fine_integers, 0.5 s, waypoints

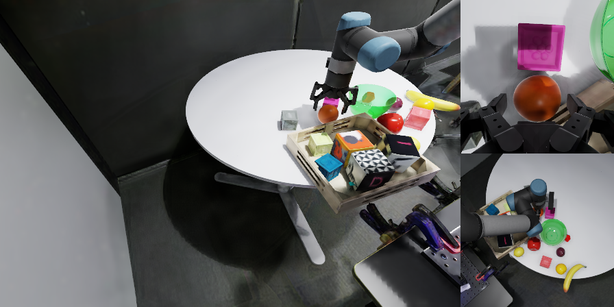R 611 -27 55, 0 0 -100, -71 -70 0, 84. Camera 126 542 548, 66 -23 -71, -41 -91 -8
61102,-2658,5488,-28984,12062,41,8437

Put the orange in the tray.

60910,-2511,3148,-29003,12030,93,8456
